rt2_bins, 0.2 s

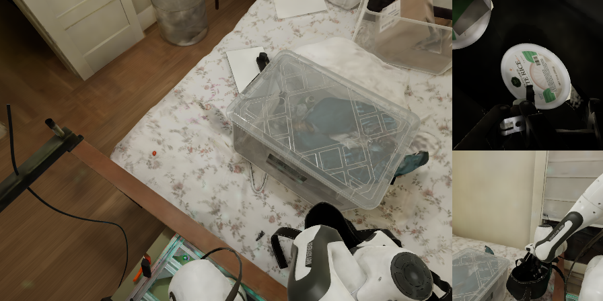R 268 -197 183, 8 -2 -100, -50 86 -6, 45. Camera 84 53 965, 35 24 -91, 57 -82 0

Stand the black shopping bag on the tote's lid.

0 124 119 159 125 137 139 128
